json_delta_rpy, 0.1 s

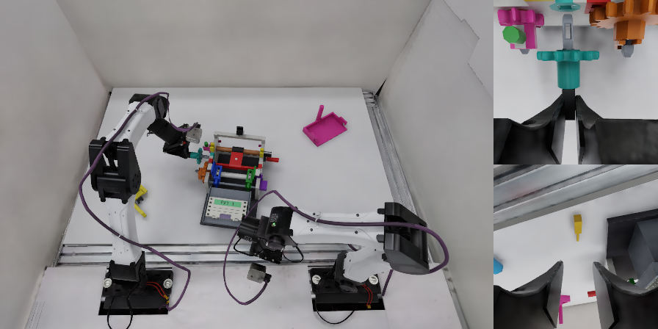R 125 -85 80, 18 5 -98, 29 95 10, 32. L 408 188 87, -10 -60 -79, -99 16 0, 12. Camera -170 -14 946, 53 -1 -85, -1 -100 0

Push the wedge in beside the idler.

{"right": {"position": {"x": -0.1, "y": -0.4, "z": -3.2}, "rotation": {"roll": 0.0, "pitch": 0.0, "yaw": 0.1}}, "left": {"grip": 0.00}}
